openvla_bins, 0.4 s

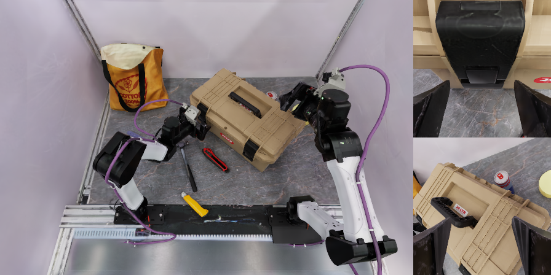R 287 -122 746, -5 -67 74, 93 24 29, 82. L -22 -73 1005, 66 -56 50, 74 58 -33, 82. Camera 954, -3 -49 -87

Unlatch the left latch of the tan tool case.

128 128 128 128 128 128 255 128 128 128 128 129 129 255
